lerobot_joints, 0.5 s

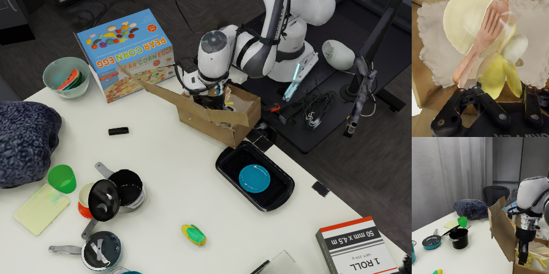R joints 2 -4 3 -157 0 154 -6, 395 39 77, 0 0 -100, -20 98 0, 62. Camera 904 593 1132, -35 -41 -84, -75 66 -1
{"j1.pos": 2.5, "j2.pos": -4.1, "j3.pos": 3.1, "j4.pos": -157.1, "j5.pos": -0.3, "j6.pos": 154.5, "j7.pos": -5.5, "grip.pos": 71}

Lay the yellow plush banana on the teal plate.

{"j1.pos": 3.8, "j2.pos": -20.0, "j3.pos": 3.9, "j4.pos": -159.6, "j5.pos": 1.8, "j6.pos": 140.9, "j7.pos": -5.1, "grip.pos": 25}
